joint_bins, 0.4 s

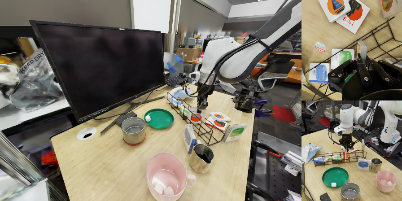R joints 10 8 -12 -141 2 150 -35, 481 -18 103, -1 -2 -100, -50 87 -2, 14. Camera 356 515 444, 58 -63 -51, -73 -68 1

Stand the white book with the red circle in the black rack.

128 128 128 128 128 128 128 1
